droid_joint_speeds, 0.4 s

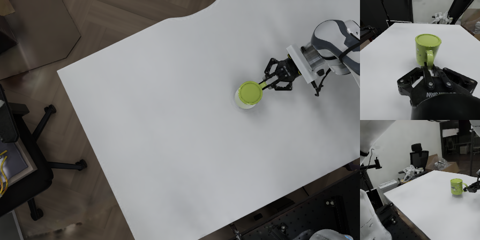R joints -38 60 13 -82 38 103 39, 596 -99 67, -2 85 -52, 100 2 0, 18. Camera 526 274 1249, 9 -4 -100, -48 -88 0

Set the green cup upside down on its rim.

[0.00, 0.05, 0.00, 0.02, 0.00, 0.02, -0.03, 1.00]
